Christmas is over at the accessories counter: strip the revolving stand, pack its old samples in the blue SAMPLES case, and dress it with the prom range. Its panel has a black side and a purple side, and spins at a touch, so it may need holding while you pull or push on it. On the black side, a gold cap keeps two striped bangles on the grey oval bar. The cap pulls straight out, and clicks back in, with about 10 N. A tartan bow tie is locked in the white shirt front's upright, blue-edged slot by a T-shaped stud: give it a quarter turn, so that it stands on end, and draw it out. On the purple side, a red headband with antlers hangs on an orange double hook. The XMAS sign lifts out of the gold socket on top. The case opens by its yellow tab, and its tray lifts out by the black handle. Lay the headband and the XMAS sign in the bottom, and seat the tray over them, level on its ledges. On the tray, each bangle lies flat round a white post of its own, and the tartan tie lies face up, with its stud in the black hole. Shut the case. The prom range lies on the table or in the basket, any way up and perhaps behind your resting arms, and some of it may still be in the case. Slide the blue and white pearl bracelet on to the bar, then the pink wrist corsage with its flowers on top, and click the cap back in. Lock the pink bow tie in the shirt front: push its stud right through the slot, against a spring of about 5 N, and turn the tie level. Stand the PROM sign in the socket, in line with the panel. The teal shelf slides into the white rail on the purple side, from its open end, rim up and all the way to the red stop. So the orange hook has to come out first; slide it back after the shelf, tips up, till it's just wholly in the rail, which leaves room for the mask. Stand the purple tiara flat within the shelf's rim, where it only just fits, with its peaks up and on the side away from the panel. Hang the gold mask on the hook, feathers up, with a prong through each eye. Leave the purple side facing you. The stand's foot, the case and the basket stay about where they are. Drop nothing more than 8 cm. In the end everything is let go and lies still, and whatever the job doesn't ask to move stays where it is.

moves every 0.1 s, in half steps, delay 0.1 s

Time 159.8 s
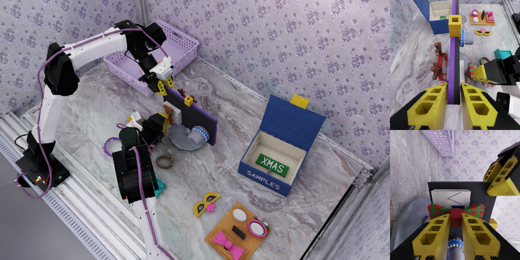C556 R477735426559501581500400501018 L478720440553571454435498424018

R500496500
hold
hold
R500506500
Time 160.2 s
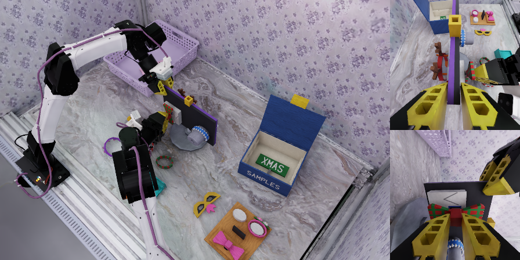C556 R477734426559499581501400498018 L478720440553571454435498424018

R500506500
R500506500
R500504500
R500506500
R500504500
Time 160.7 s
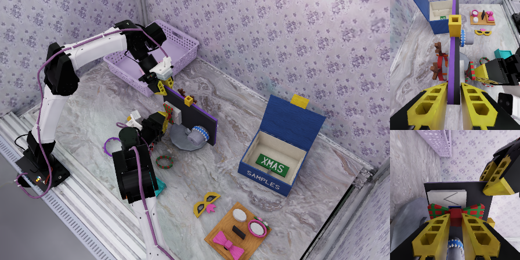C556 R477734426559499581501400499018 L478720440553571454435498424018

R500504500
R500504500
R500504500
R483526479495498510490
R465546460493494522490
R481560417487492544490
R503560385480492559490 L505500502
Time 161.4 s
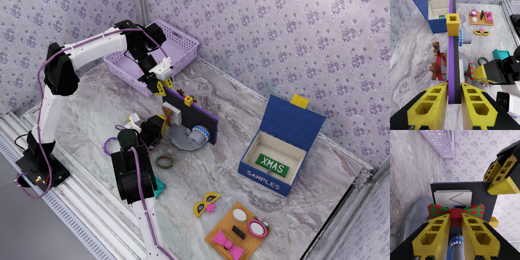C556 R475738423558505582505400502018 L477720439551572453435496424018

R537548355478498581490 L506500504
R549546342478502598490 L506500504
R562556342476514610490 L506500504
R567568344470524618490 L506500504
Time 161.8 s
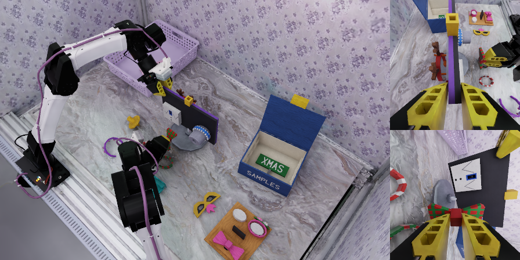C556 R479741402549531582539409511018 L477720439551572453435496424018

R556570372467532622490 L506500504
R545570387465538622490 L506500504
R538564415466542618490 L505500502
R535550435469544615490
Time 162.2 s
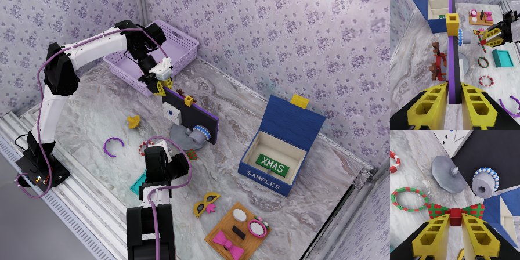C556 R493744385536561571583445506018 L477720439551572453435496424018

R537524467482542599490
R539508483492538585490
R520528486491526561490
R507552485489516545490
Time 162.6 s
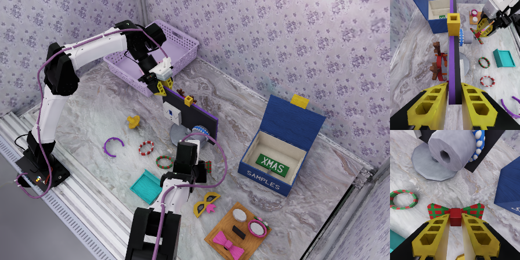C556 R504745381521577560598484485018 L478720439552571453435497424018

R489564483486506531490
R487560482489504521490
R488550481491502516490
R490548480492502512490
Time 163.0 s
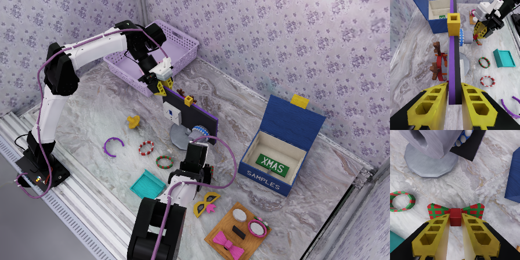C556 R505751380514581556598496482018 L478720439552571453435497424018

R494540483494502511490
R494532485495502508490
R495524487497504508490
R495524487497504508490
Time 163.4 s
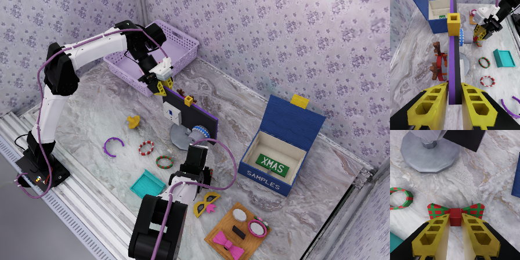C556 R504754379512583555598497482018 L478720439552571453435497424018

R495524487495502508490
R495522487495502508490
R496518489496502506525
R496512491497502503525
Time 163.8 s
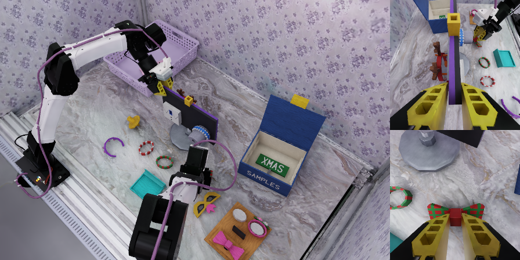C556 R504755379511583554598499481019 L478720439552571453435497424018

R497506497499500503520
hold
hold
hold
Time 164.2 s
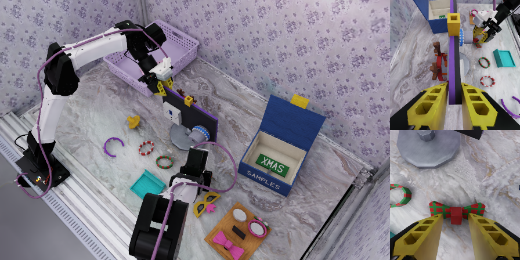C556 R504756378510584553598500481041 L478720439552571453435497424018

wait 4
R491488465488498502500
R480476431479498506500
R498458405472502511527
R518442397470508511527
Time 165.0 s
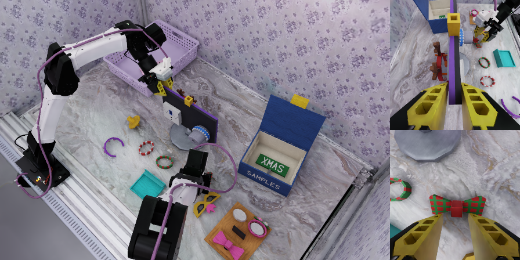C556 R503756374509587549598501480048 L478720439552571453435497424018

R561448391463520514514
R582456390455526517500
R594464383450530521500
R592472377447530524500
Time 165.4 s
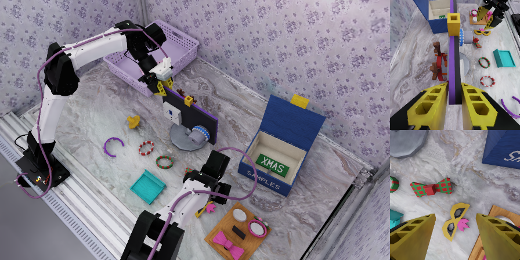C556 R517747360511593536593503463068 L478720439552571453435497424018

R588480377445528530500
R584478378445528530500
R588476394454526524500
R589476408460524518500
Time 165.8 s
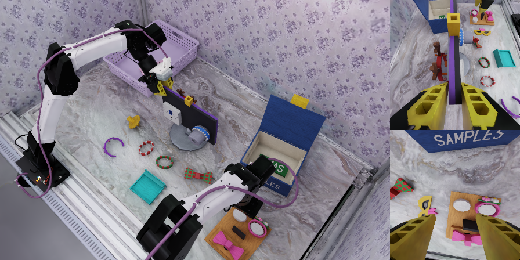C556 R541742345506599514580504440068 L478720439552571453435497424018

R567494423465518515500
R549510438471512513500
R509522450475504514500
R484526459480498514500
